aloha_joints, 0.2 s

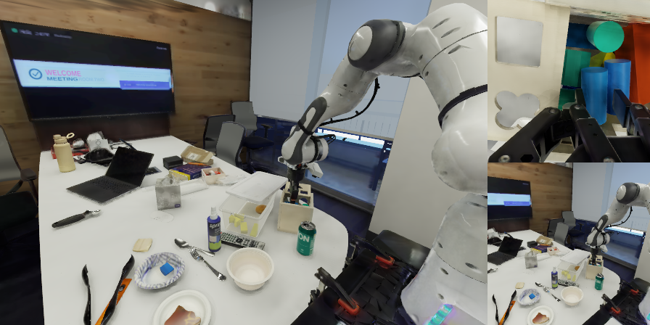R joints -30 44 6 -111 -10 154 -59, 550 -243 116, 0 0 -100, -65 76 0, 34. Camera 43 505 609, 71 -62 -34, -65 -76 3
[-0.531, 0.765, 0.099, -1.942, -0.169, 2.689, -1.030, 0.39]

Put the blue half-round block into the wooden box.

[-0.532, 0.756, 0.101, -1.949, -0.168, 2.686, -1.030, 0.48]
